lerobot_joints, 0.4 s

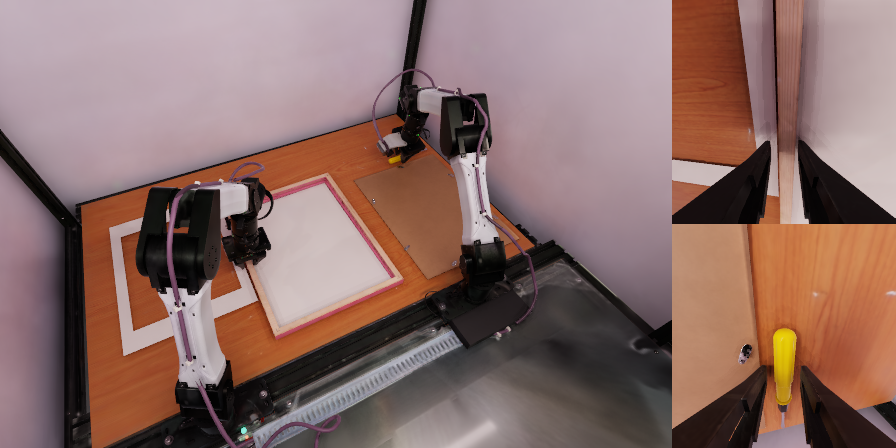R joints -15 141 117 -54 -4 -105, 509 -433 18, 22 1 -97, 97 0 22, 32. L joints -30 113 73 -49 -8 -30, 317 149 23, 8 11 -99, 1 -99 -11, 26. Camera -250 178 782, 59 -29 -76, -44 -90 0
{"right_j1.pos": -15.0, "right_j2.pos": 140.9, "right_j3.pos": 117.0, "right_j4.pos": -53.7, "right_j5.pos": -3.8, "right_j6.pos": -105.3, "right_grip.pos": 36, "left_j1.pos": -29.6, "left_j2.pos": 113.1, "left_j3.pos": 73.1, "left_j4.pos": -49.5, "left_j5.pos": -7.9, "left_j6.pos": -29.8, "left_grip.pos": 30}

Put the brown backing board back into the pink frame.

{"right_j1.pos": -15.9, "right_j2.pos": 138.0, "right_j3.pos": 122.9, "right_j4.pos": -62.8, "right_j5.pos": -3.4, "right_j6.pos": -102.6, "right_grip.pos": 37, "left_j1.pos": -31.1, "left_j2.pos": 109.0, "left_j3.pos": 79.6, "left_j4.pos": -57.6, "left_j5.pos": -3.2, "left_j6.pos": -28.1, "left_grip.pos": 30}
